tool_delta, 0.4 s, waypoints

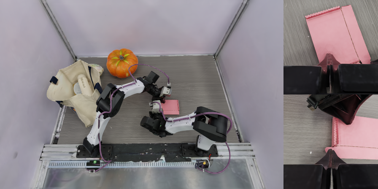R 90 915 397, 8 41 91, 98 -21 1, 0. L 130 917 474, 78 57 -27, -32 -1 -95, 0. Camera 962, -2 87 50, 100 2 0

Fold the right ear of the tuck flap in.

R509497499496504501500 L496502500500498498500
